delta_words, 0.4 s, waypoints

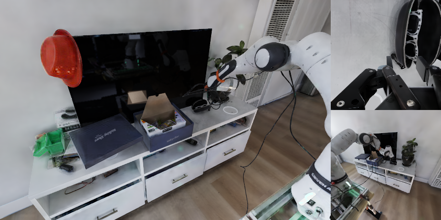R 354 623 1109, -14 93 34, -46 -36 81, 41. Camera 743, 0 54 84, 100 -1 0

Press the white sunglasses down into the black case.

R right 2 up 14 near 22 ccw 1 tipleft 2 close 1
